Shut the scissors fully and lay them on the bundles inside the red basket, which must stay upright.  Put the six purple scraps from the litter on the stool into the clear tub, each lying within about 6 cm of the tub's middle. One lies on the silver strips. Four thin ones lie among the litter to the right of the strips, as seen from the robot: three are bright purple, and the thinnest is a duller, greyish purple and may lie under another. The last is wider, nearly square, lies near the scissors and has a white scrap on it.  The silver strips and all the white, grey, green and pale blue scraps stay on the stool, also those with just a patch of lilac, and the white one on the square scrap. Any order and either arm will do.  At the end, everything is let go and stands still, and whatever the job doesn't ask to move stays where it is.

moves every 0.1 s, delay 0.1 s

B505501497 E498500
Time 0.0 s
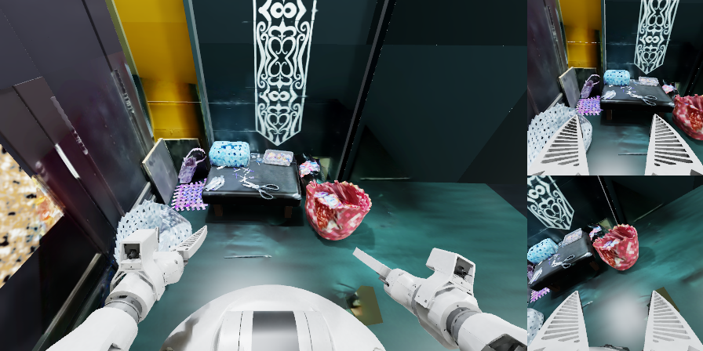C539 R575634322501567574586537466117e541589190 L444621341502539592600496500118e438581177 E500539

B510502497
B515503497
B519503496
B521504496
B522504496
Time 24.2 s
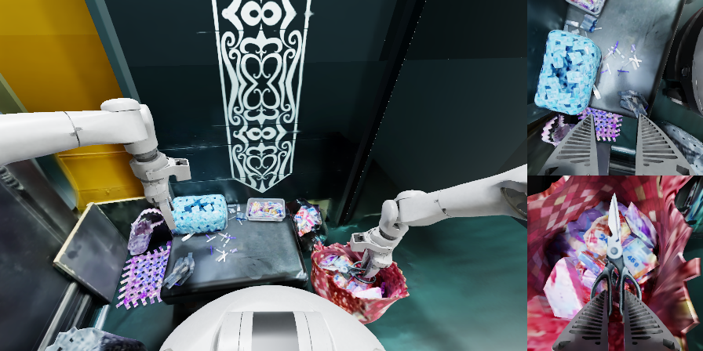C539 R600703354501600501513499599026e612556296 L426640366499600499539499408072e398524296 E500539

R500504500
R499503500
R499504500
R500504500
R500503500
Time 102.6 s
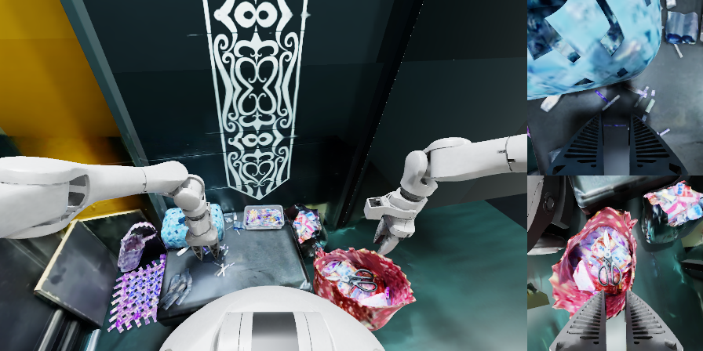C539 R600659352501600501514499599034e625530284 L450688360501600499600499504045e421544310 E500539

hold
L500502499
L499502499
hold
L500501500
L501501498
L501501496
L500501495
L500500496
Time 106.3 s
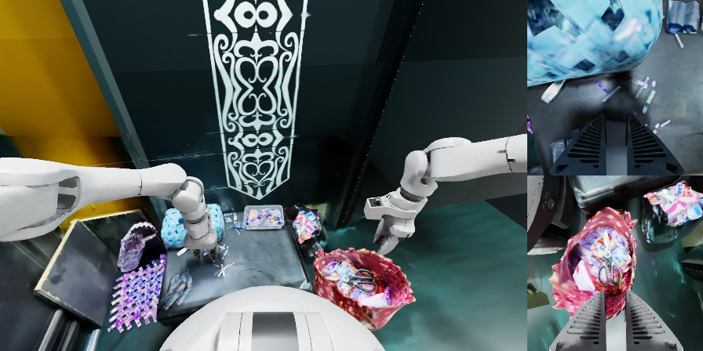C539 R600659352501600501514499599034e625530284 L450687356501600498600499504035e418543309 E500539

L500478504
L500485503
L500493504e499491502
L500497503e502494502
L502496506
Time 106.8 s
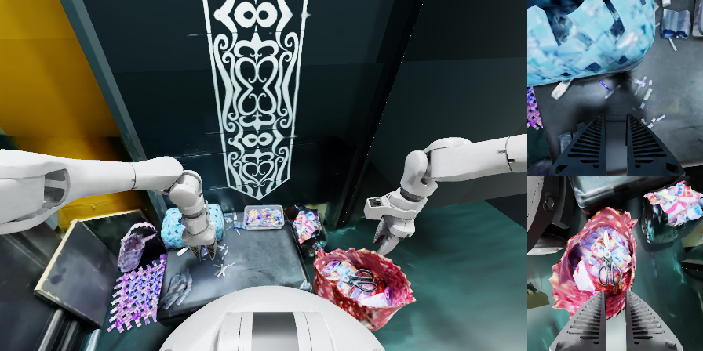C539 R600659352501600501514499599034e625530284 L450681356501600498600499504035e415539308 E500539

L502497504
L501498503
L500499502
L500499502
hold
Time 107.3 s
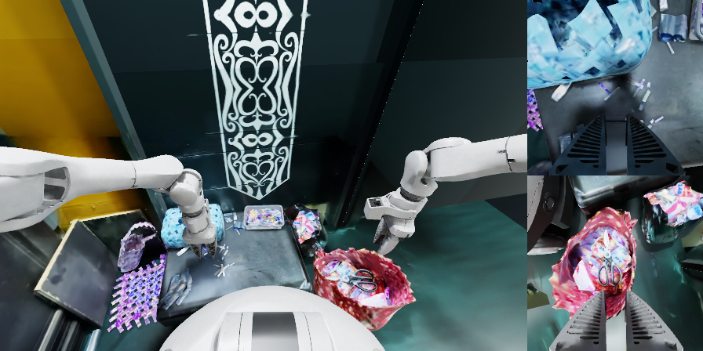C539 R600659352501600501514499599034e625530284 L450681357501600499600499504035e416538308 E500539

hold
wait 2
L506495503501502500500
L511490506503503500500
L517489510504504500500
L518490513505504500500
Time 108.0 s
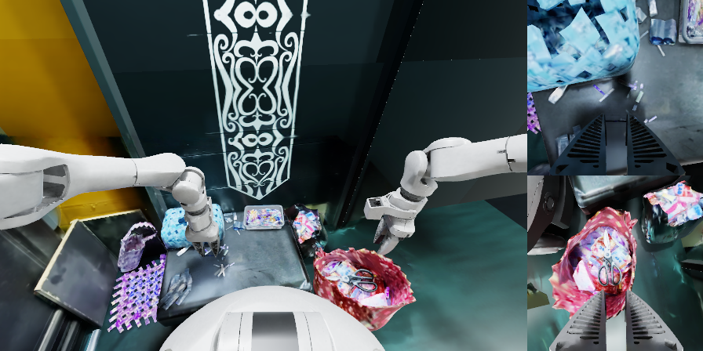C539 R600659352501600501514499599034e625530284 L454678358501600501600499502035e416537309 E500539

L520492514506505500500
L521493514506506500500e509491506
L521495514505506500500e512491508
L522493518506505500500
L522495516506505500500
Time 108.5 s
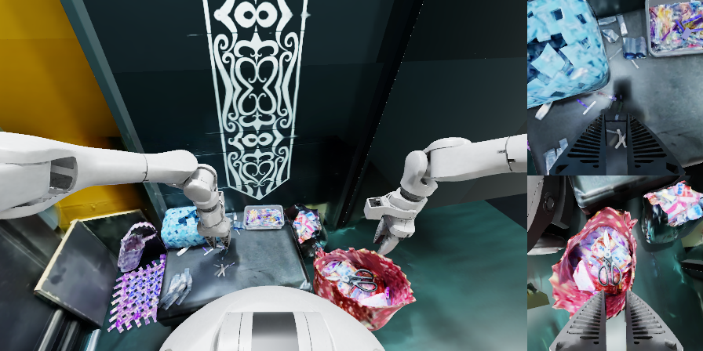C539 R600659352501600501514499599034e625530284 L464675365503600509600498493035e419535311 E500539

L521497514505506500500
L522497515505506500500
L521497516506505500500
L521498517506505500500
L522499515505505500500e515497506
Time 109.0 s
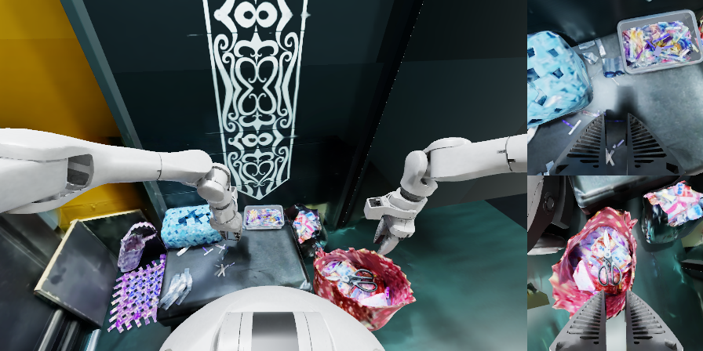C539 R600659352501600501514499599034e625530284 L474673372504598518599499485035e424535313 E500539

L521500515505505500500e516497506
L520497519506505500500
L519497519506506500500
L519499518505506500500
L518500517505505500500
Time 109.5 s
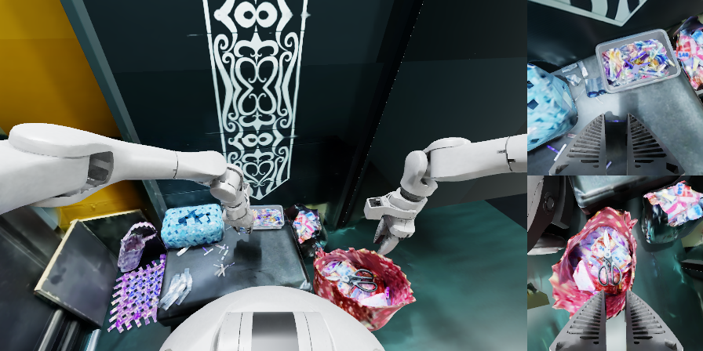C539 R600659352501600501514499599034e625530284 L484672380507596526597500476035e431534315 E500539

L518501517505505500500
L518502517505505500500
L517503517505505500500
L517504516505505500500
L516504517505505500500
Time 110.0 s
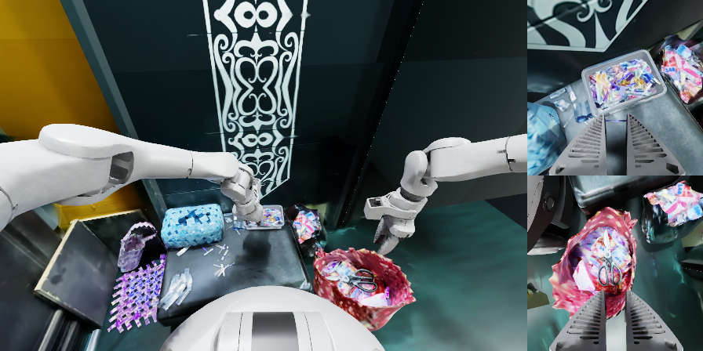C539 R600659352501600501514499599034e625530284 L494671389510593534595502468035e439536317 E500539

L516504517505505500500
L516505517505505500500
L516506517505506500500
L516507517505506500500
L516509517505505501500
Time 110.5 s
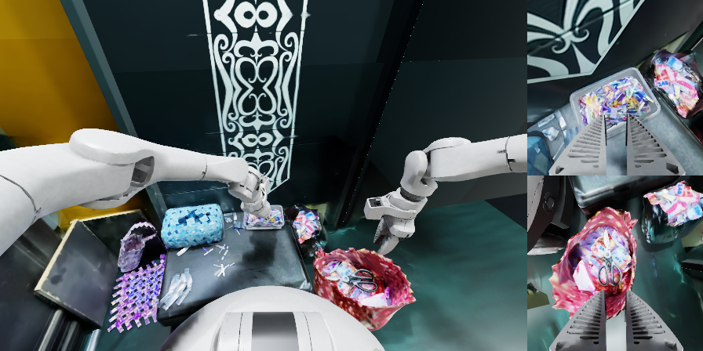C539 R600659352501600501514499599034e625530284 L502672399514590541591504460035e447538317 E500539

L516511517505505501500
L514513513504504500500
L511515509503503500500
L506512504
L503507499
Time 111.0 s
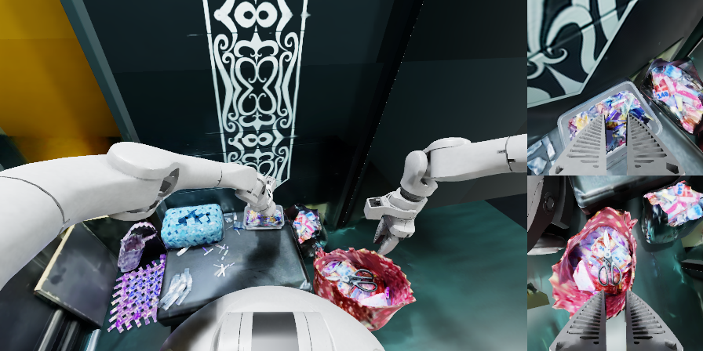C539 R600659352501600501514499599034e625530284 L508677407517587546589507455035e457543316 E500539

L500503498
L499503499
L498503499
L498503499
L499502499
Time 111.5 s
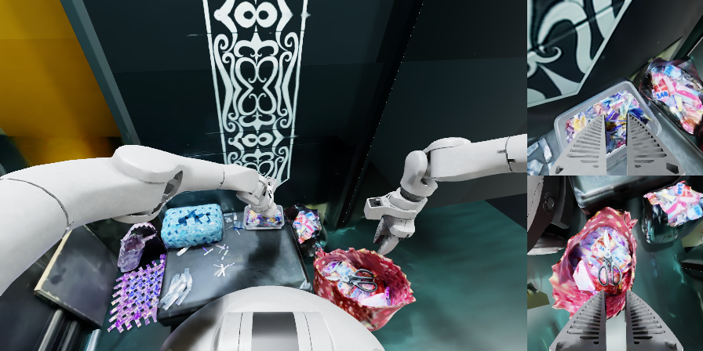C539 R600659352501600501514499599034e625530284 L509678406517587546589507454035e458544316 E500539

hold
hold
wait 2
L500500500500500500510
L500499500500500500510
L497492497500501500507
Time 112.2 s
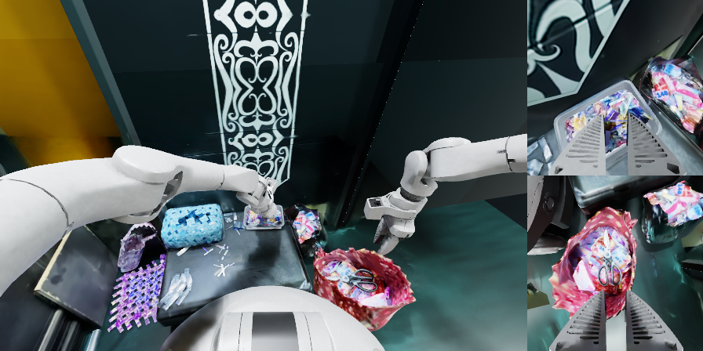C539 R600659352501600501514499599034e625530284 L508678406517587546589507454040e457544316 E500539

L493484495
L485478490499508502500
L480477484498515504500
L473481479498523508500
L471484477498528509500
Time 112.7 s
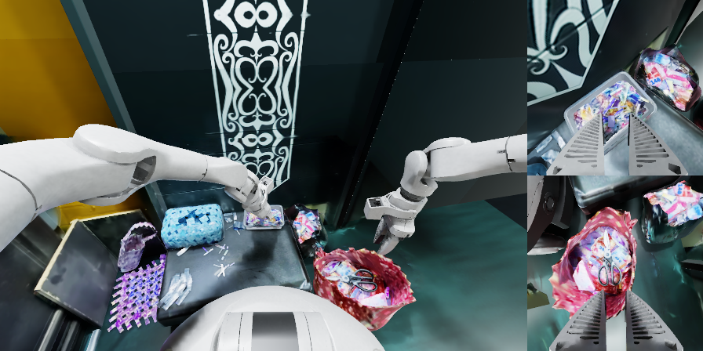C539 R600659352501600501514499599034e625530284 L503672399520589542579510440043e447536318 E500539

L471487477498530509472
L473489480498529509472
L476491482498529509487
L479492484498530509500
L479493485498530509500
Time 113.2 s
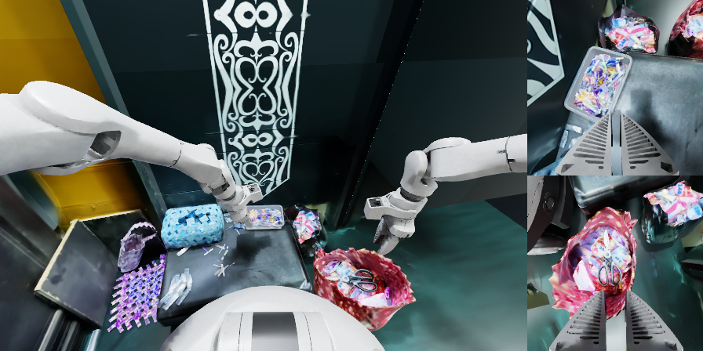C539 R600659352501600501514499599034e625530284 L488670386522594525534517408014e439523318 E500539

L480493485498530508500
L480494485498530508500
L479495486498530508500
L477496487498530509500
L475497487498530509500
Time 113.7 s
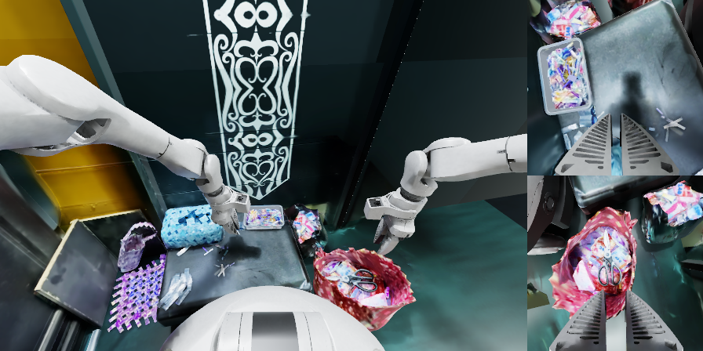C539 R600659352501600501514499599034e625530284 L475670376515598510479513403014e441518317 E500539

L473499487498530509500
L470500487498530509500
L466504488497529508500
L462507488497527508500e495507500
L462515493499516505500e488515500
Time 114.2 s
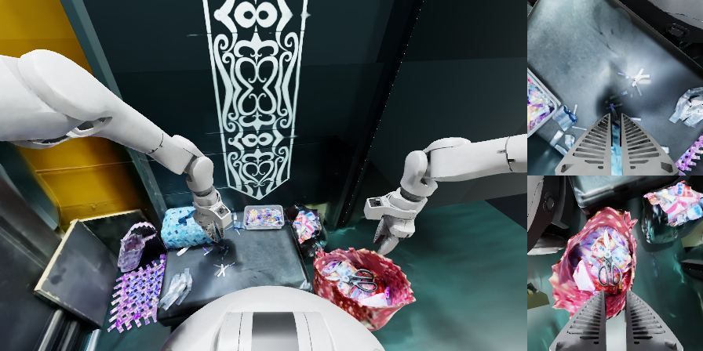C539 R600659352501600501514499599034e625530284 L458672369501600501431502428014e443519318 E500539

L464522497499505501500
L474522502
L484520505
L494511504
L500504501
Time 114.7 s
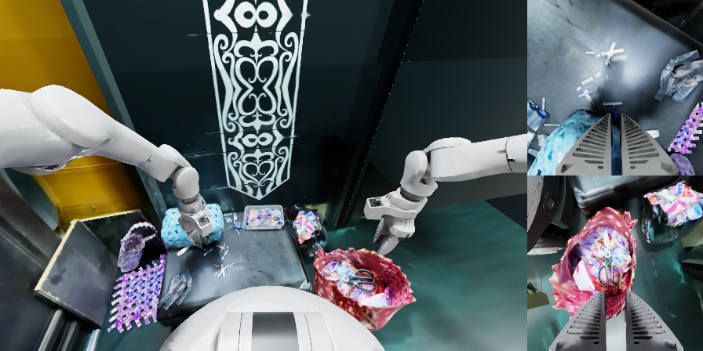C539 R600659352501600501514499599034e625530284 L444680369499600500424499435014e440528318 E500539

L503500501
L503500501
L503500501
hold
hold
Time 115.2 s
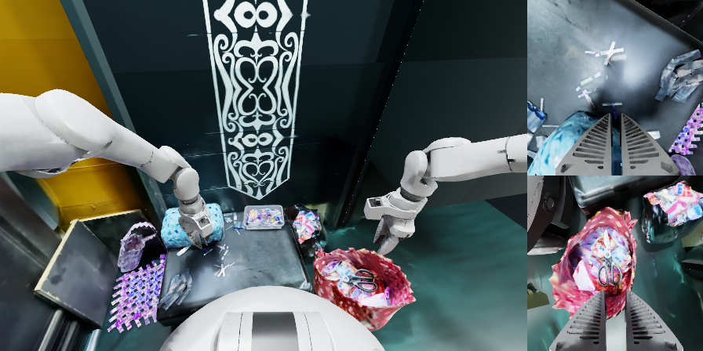C539 R600659352501600501514499599034e625530284 L445681369499600500424499435014e440529318 E500539

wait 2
L499507500
L499512500
L499510499
L501509498
L501508499
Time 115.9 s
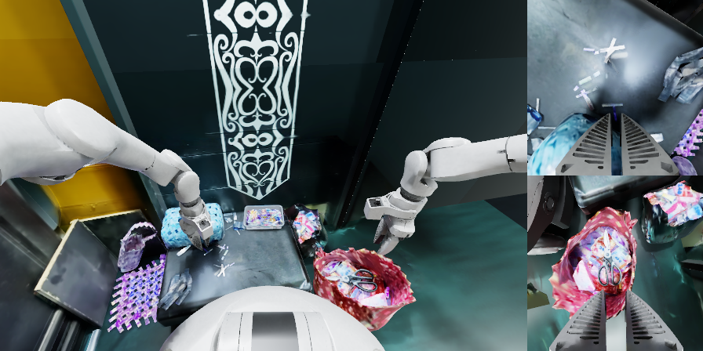C539 R600659352501600501514499599034e625530284 L444684369499600500425499434014e441532317 E500539

L500508499
L500507499
L500504499e496504499
L501504499e496503499
L496506498
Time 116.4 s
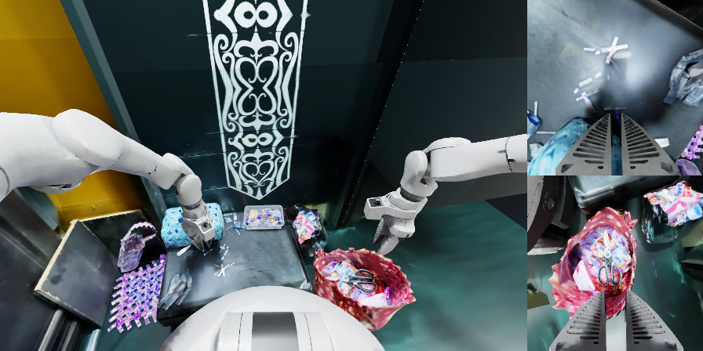C539 R600659352501600501514499599034e625530284 L446687369499600500424500435014e442535317 E500539

L496505498
L498503499
L499503500
L500502499
L500502498
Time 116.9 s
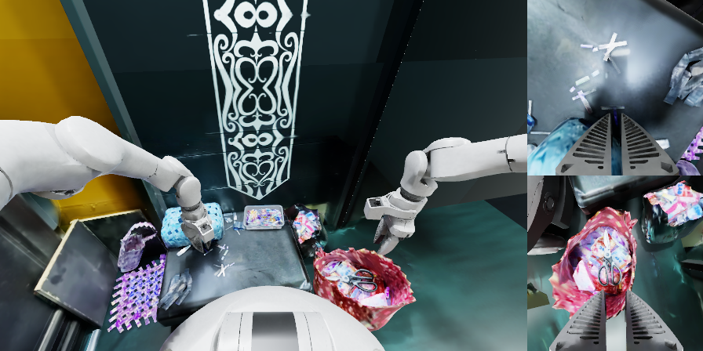C539 R600659352501600501514499599034e625530284 L445689369499600500424499434014e441537317 E500539

hold
hold
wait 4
L500500499500500500492
L500500499500500500492
hold
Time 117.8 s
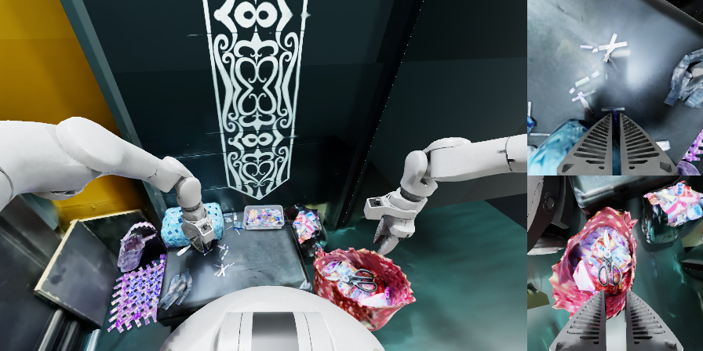C539 R600659352501600501514499599034e625530284 L445689369499600500424499435007e441538317 E500539

L496498502
L497499501
L497499501
L497498501
L497497501
L497495501
L497494501
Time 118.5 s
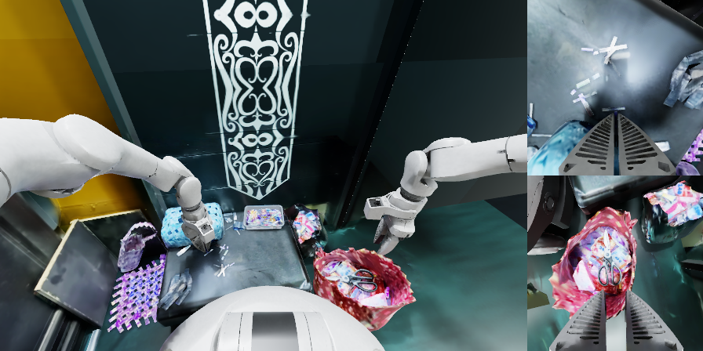C539 R600659352501600501514499599034e625530284 L445688369499600500424499435003e441536317 E500539

L497489501
L496485502
L496481503
L496480502
L497486502
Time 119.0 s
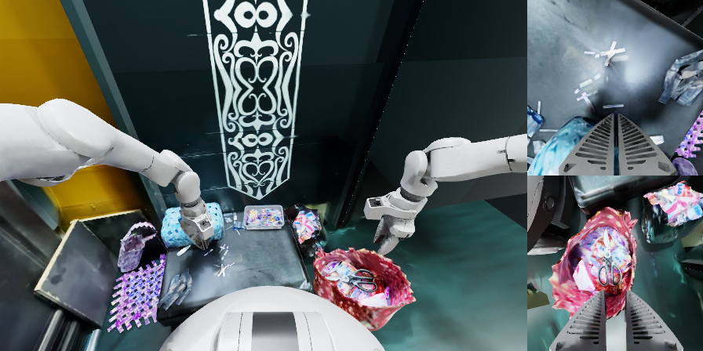C539 R600659352501600501514499599034e625530284 L445683368499600500424499435003e439531317 E500539

L497493502
L497498501
L497499501
L497499501
L498499500
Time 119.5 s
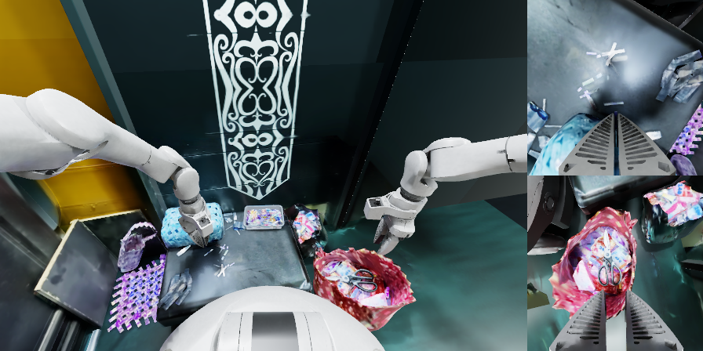C539 R600659352501600501514499599034e625530284 L445680369499600500424499435003e438528317 E500539

hold
hold
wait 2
L506495497501499500500
L511491493502499499500
L519488497504499498500
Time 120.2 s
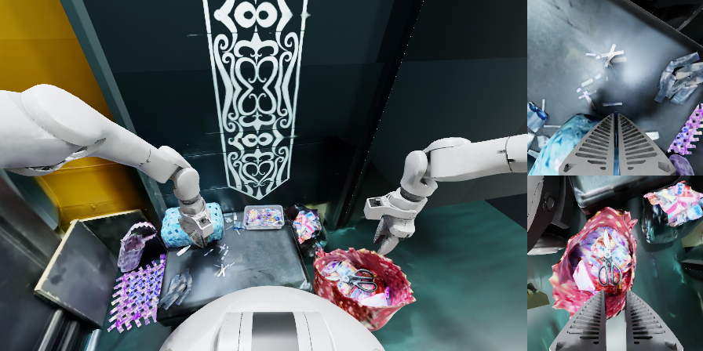C539 R600659352501600501514499599034e625530284 L446679367499600500425499434003e438526317 E500539

L522488501505498498500
L524490506505498498500
L524492508504498498500
L526494511504499498500
L526495512505499498500
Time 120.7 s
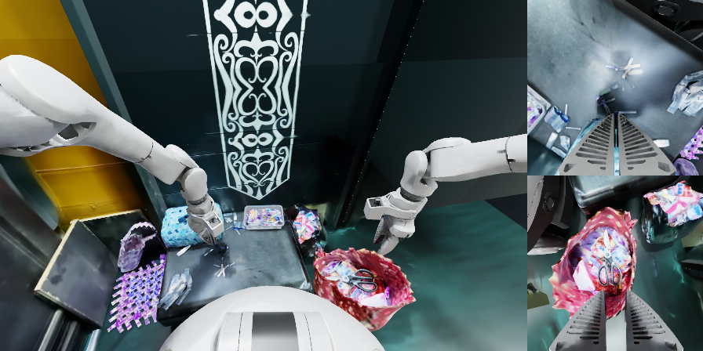C539 R600659352501600501514499599034e625530284 L456675369502600508427506432003e437519317 E500539

L526496512505499498500
L525497513504499498500
L525497514504498498500
L524499514504498498500
L523500513504499498500
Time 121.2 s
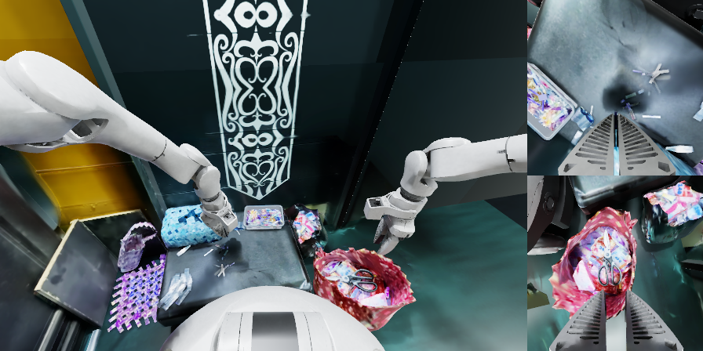C539 R600659352501600501514499599034e625530284 L467672376504599515430514430003e441518317 E500539

L522501514504499498500
L522501515504498498500
L522501515504498499500
L521501516504499499500
L521501517505499498500
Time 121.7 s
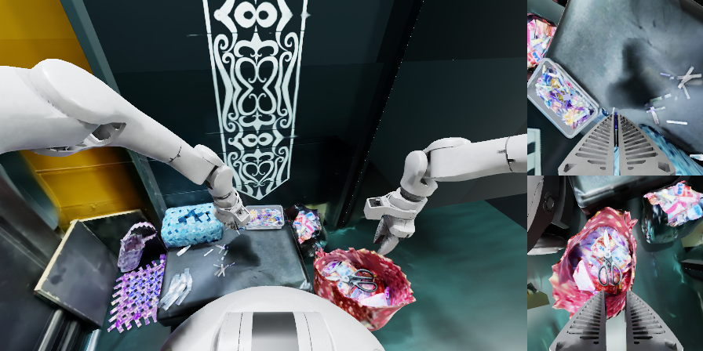C539 R600659352501600501514499599034e625530284 L477672383506597523432520429003e446520318 E500539

L521502517505498498500
L520503516504498498500
L520503517504499498500
L520503518504499498500
L520503518504498498500
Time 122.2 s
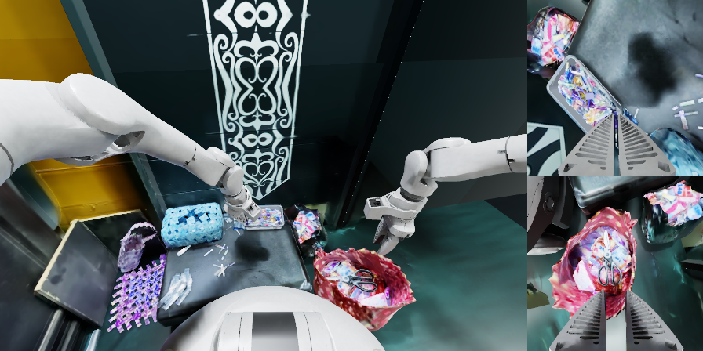C539 R600659352501600501514499599034e625530284 L486672393508595531435528429003e451524318 E500539

L519504517504498498500
L519506517504499498500
L519507518504499498500
L519509517504499498500
L519511515504499498500
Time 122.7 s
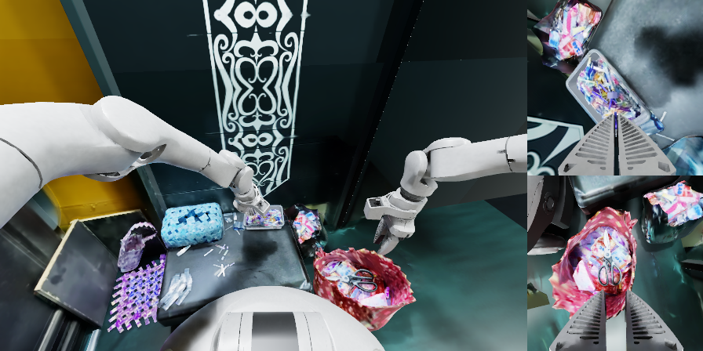C539 R600659352501600501514499599034e625530284 L493673403509592538438535430003e458531318 E500539

L518515511503499498500
L516517508502500498500
L511512503
L506506499
L504502498
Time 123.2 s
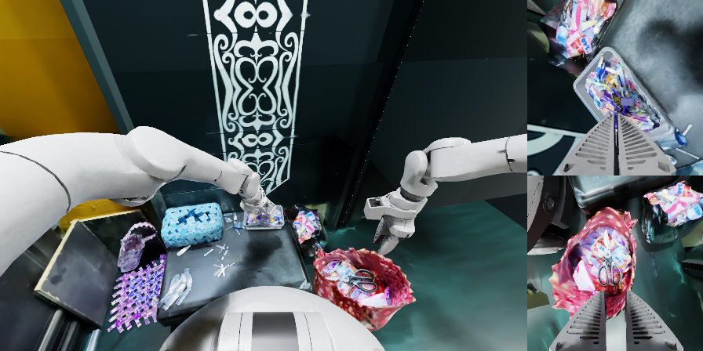C539 R600659352501600501514499599034e625530284 L499678409511590542441540430003e464540316 E500539

L503502498
L503502498
L503501499
L503501499
L502501499
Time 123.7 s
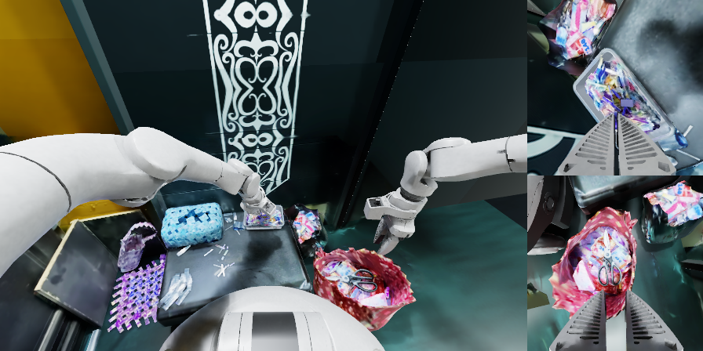C539 R600659352501600501514499599034e625530284 L499678408511590542440540430003e464540316 E500539

hold
hold
hold
L501500500500500500510
L500500500500500500510
L500500500500500500506
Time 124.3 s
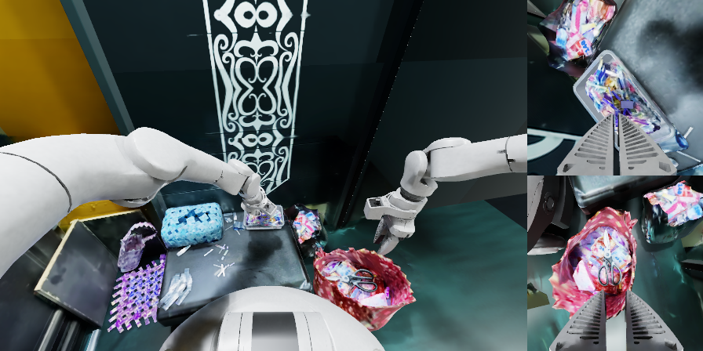C539 R600659352501600501514499599034e625530284 L500678408511590542440540430009e464540316 E500539

hold
hold
hold
L499491499
L498481497
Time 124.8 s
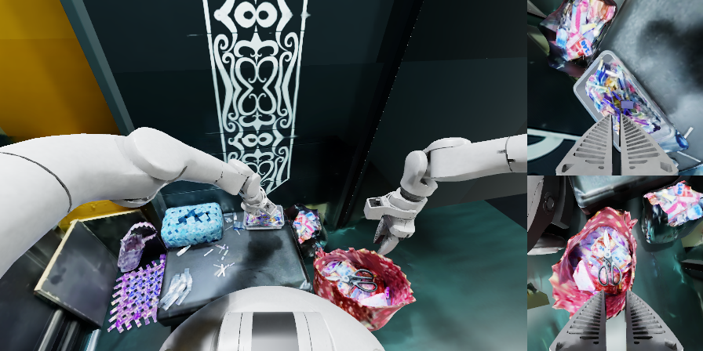C539 R600659352501600501514499599034e625530284 L500678407511590542440540430011e463539316 E500539

L490467491496499502500
L484459482492498503500
L479458474489498503540
L476462467487498504540
L475468462486498504540
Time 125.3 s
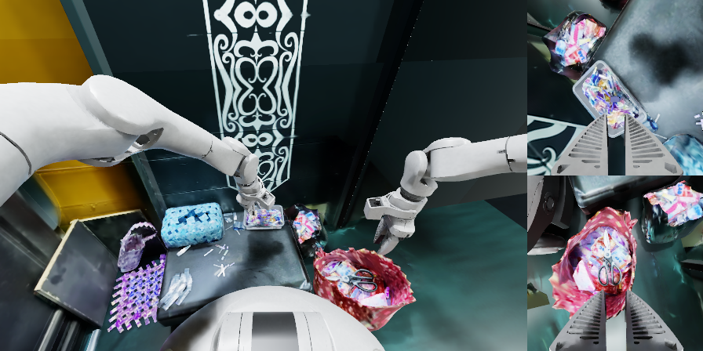C539 R600659352501600501514499599034e625530284 L494664396507595529439527425038e456522318 E500539

L476472460485498504524
L474477457486498504514
L474480455487498503500
L475484455489498502500
L477486458492499502500
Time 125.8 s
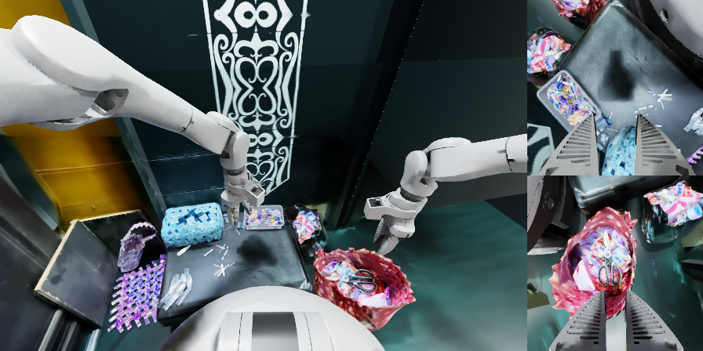C539 R600659352501600501514499599034e625530284 L482653374500600505440504420070e448508317 E500539

L482490468496499501500
L486492478
L492496490
L496497497
L498499500
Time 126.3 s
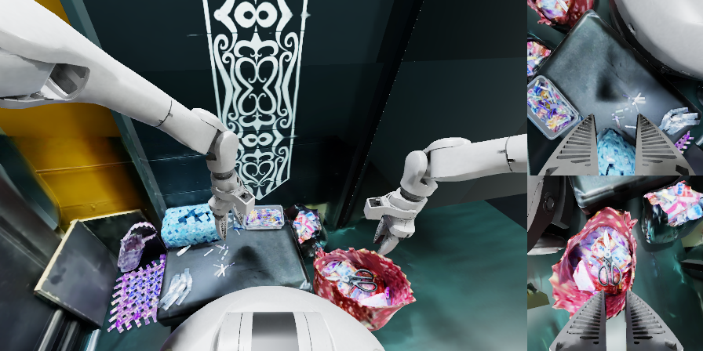C539 R600659352501600501514499599034e625530284 L476650362499600500440499420070e441501314 E500539

hold
hold
hold
hold
hold
hold
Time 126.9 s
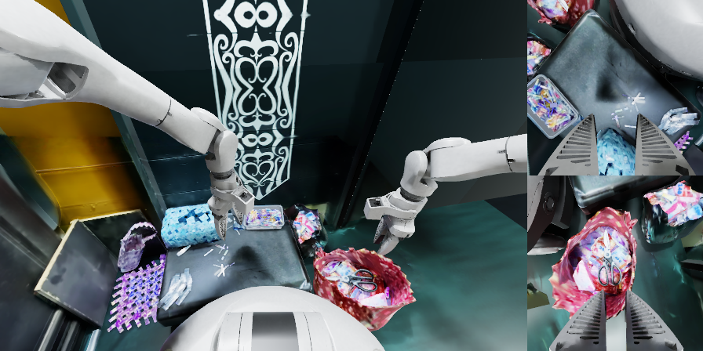C539 R600659352501600501514499599034e625530284 L475649362499600500441499420070e441500314 E500539

hold
hold
hold
hold
hold
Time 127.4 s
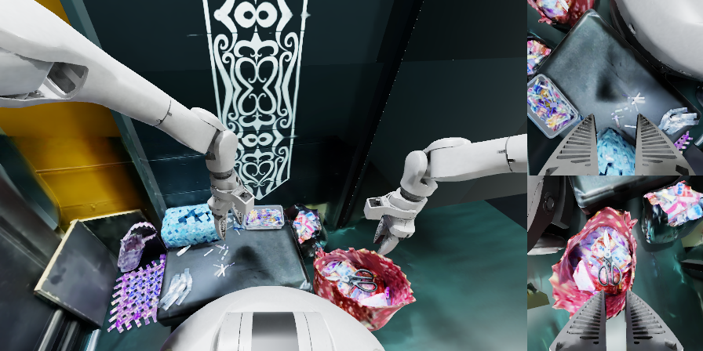C539 R600659352501600501514499599034e625530284 L475649362499600500441499420070e441500314 E500539

hold
hold
hold
hold
hold
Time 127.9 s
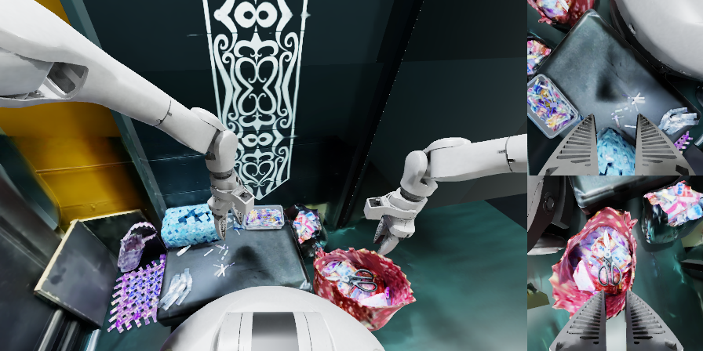C539 R600659352501600501514499599034e625530284 L475649362499600500441499420070e441500314 E500539

done
